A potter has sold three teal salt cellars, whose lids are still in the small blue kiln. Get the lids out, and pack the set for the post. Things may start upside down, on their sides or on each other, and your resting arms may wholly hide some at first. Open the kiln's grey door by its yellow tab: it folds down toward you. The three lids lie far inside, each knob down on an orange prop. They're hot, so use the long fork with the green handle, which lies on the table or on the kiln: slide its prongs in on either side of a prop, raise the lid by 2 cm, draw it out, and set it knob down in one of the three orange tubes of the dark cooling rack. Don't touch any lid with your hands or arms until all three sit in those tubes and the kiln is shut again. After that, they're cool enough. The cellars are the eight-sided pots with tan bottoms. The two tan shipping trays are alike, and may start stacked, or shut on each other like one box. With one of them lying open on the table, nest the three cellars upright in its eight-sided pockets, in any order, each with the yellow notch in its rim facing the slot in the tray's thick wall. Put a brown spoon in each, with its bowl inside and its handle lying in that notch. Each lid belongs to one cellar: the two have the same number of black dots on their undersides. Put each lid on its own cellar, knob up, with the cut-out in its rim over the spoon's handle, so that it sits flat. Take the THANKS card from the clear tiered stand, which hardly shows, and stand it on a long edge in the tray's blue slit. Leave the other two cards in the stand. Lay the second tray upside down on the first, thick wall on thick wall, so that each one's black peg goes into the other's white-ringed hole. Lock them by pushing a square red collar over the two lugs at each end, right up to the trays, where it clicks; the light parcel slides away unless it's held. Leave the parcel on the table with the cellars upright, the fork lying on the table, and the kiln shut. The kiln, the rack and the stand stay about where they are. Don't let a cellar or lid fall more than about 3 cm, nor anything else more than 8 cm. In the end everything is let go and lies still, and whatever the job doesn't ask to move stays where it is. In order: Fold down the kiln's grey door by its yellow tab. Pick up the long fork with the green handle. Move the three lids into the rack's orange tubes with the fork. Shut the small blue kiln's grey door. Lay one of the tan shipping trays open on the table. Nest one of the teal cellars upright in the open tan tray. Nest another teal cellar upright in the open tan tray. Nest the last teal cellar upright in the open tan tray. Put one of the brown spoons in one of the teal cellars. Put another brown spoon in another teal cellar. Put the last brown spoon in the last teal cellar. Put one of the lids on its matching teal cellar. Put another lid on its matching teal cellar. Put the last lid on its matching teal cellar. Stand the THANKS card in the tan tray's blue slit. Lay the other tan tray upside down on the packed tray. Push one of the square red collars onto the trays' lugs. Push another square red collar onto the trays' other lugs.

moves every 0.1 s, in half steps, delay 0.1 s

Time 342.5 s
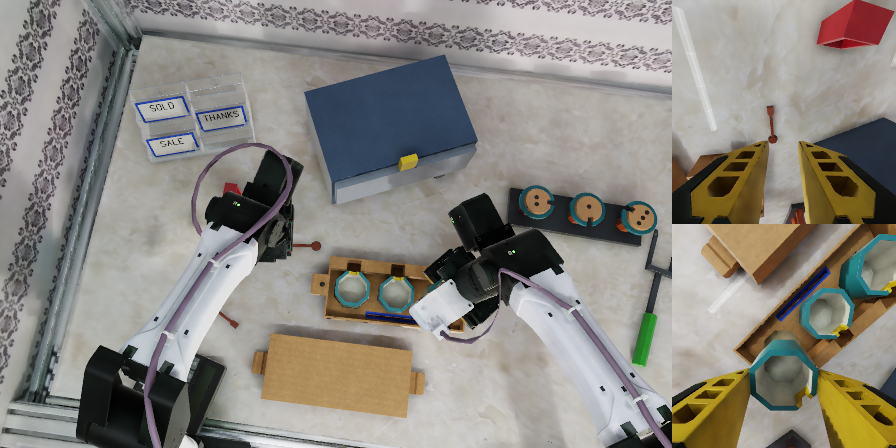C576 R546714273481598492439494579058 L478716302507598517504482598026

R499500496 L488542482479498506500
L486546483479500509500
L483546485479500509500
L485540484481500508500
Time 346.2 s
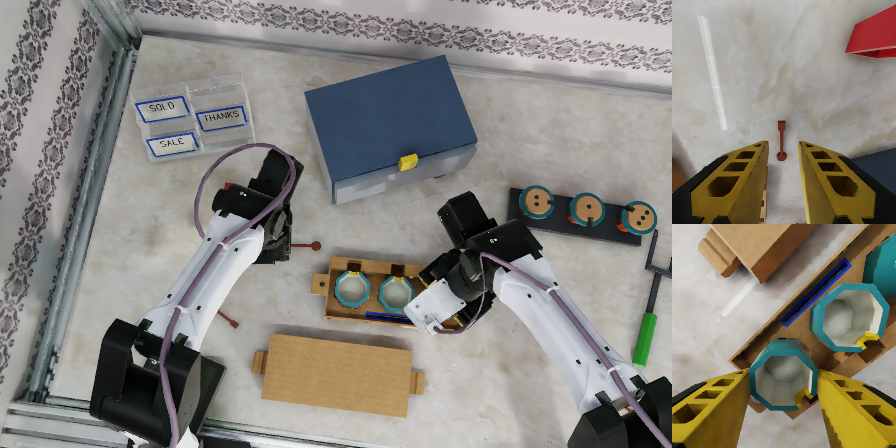C576 R545721272484597483439504579058 L476723300503600507503493600026

R491524507
R491524507
R489524509
R491524507
R491524507
R491524507
R491518507
R491510507504498502490
R491504507505498503490
R491498507507498502490
R492490509509500505490
R493482511513502510490
R496476508514504512490
R499468506517506512490
R499468506515504509490
R498470507513504507490
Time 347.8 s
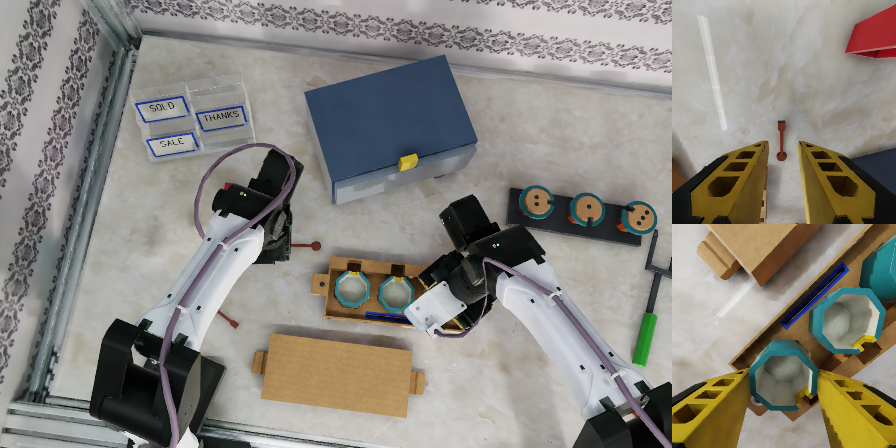C576 R545721271481597485439501579058 L476723300503600507503493600026

R499470511512504506490
R500472510512504506490
R499470508512504506490
R501470507511504507490
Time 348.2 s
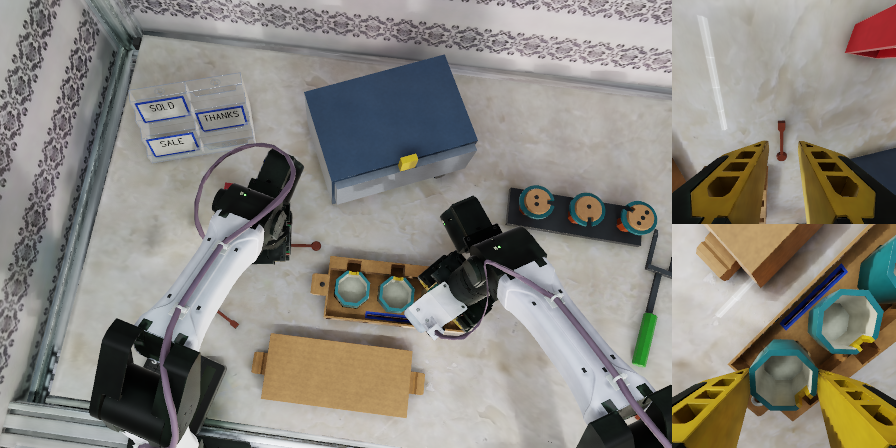C576 R545721272481597486439499579058 L476723300503600507503493600026

R500472510509504505490
R501484507505502503490
R504498505
R502502503
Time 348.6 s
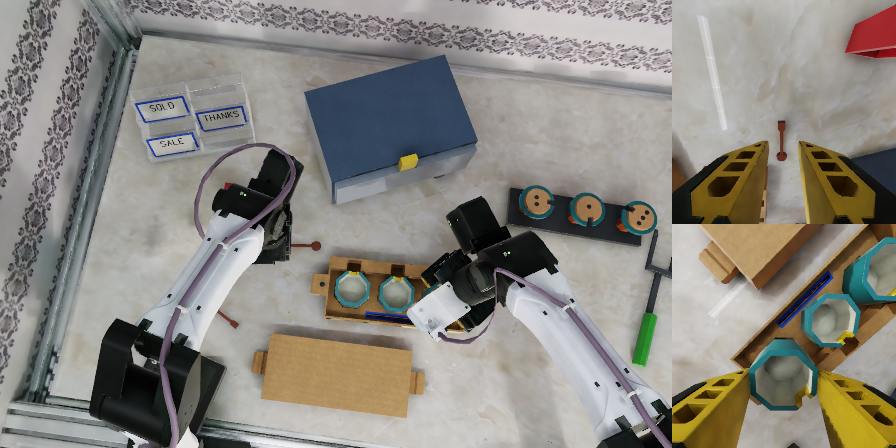C576 R544717272478597490440494580058 L476723300503600507503493600026

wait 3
R498508501
R497512502
R495516504498500497490
R497520502
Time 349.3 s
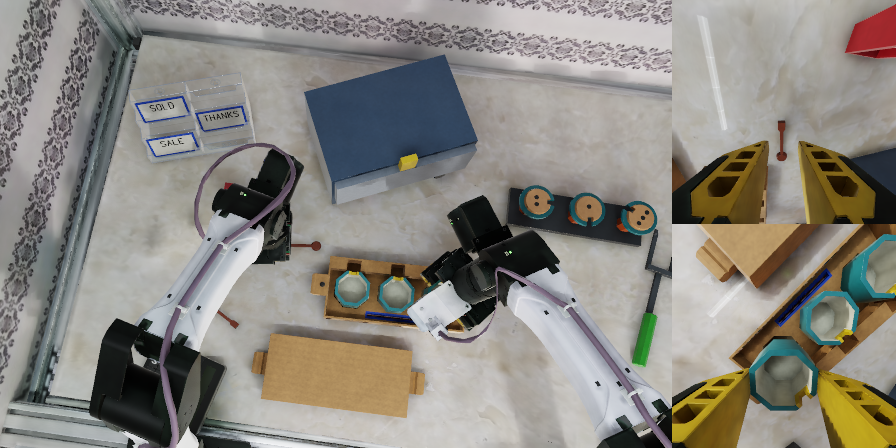C576 R544717273478597491440494580058 L476723300503600507503493600026

R497524502495500497490
R497528502492498496490
R497534502492498496490
R497534502491498495490
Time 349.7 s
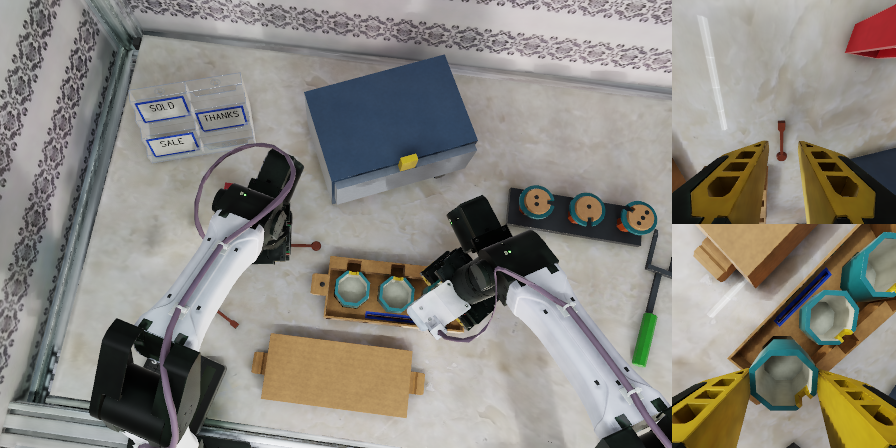C576 R545718273478597490440495580058 L476723300503600507503493600026

R495532504492498496490
R495530507492498496490
R495530507492498496490
R495532507492498496490
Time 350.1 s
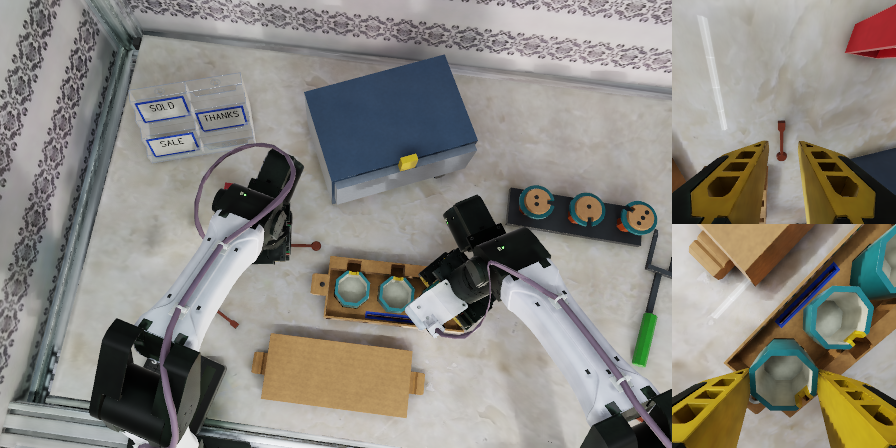C576 R544721273479597487440498580058 L476723300503600507503493600026

R497526502495498497490
R497522502495498497490
R497518502
R496518501
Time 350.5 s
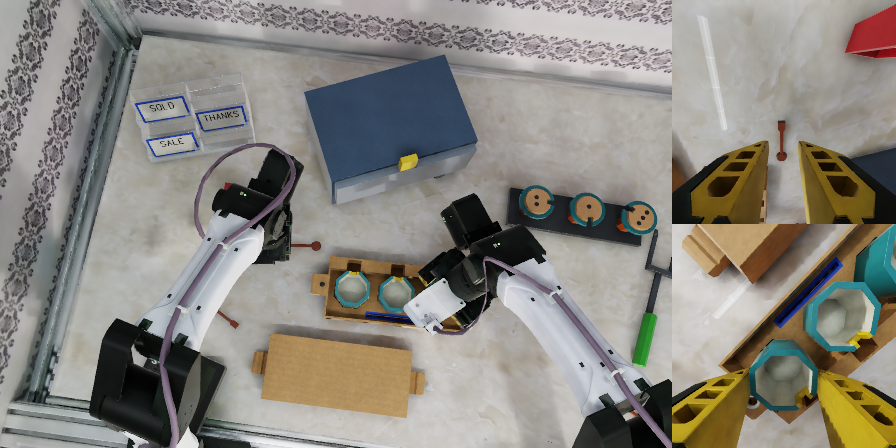C576 R544722273480597486440499580058 L476723300503600507503493600026

R496516501
R496518501
R497514502
R498510501
hold
